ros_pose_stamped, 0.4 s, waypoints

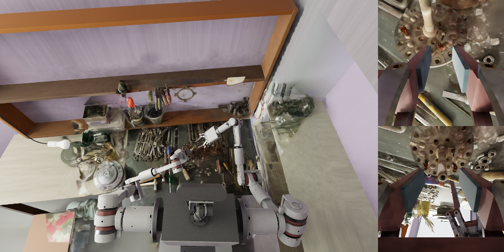R 529 -10 136, -8 63 -77, -94 -31 -16, 43. L 468 62 90, 45 -21 -87, -77 -59 -26, 26. Camera -122 29 1351, 55 2 -83, 2 -100 -1
right_pose: {position: {x: 0.5289, y: -0.0103, z: 0.1363}, orientation: {x: -0.777, y: 0.530, z: 0.223, w: 0.254}}
right_gripper: {position: 0.0433}
left_pose: {position: {x: 0.4682, y: 0.0622, z: 0.0898}, orientation: {x: -0.852, y: 0.455, z: -0.257, w: 0.012}}
left_gripper: {position: 0.0265}

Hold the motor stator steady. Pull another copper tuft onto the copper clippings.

right_pose: {position: {x: 0.5285, y: -0.0082, z: 0.1342}, orientation: {x: -0.778, y: 0.530, z: 0.224, w: 0.255}}
right_gripper: {position: 0.0382}
left_pose: {position: {x: 0.4691, y: 0.0611, z: 0.0873}, orientation: {x: -0.852, y: 0.454, z: -0.261, w: 0.011}}
left_gripper: {position: 0.0282}
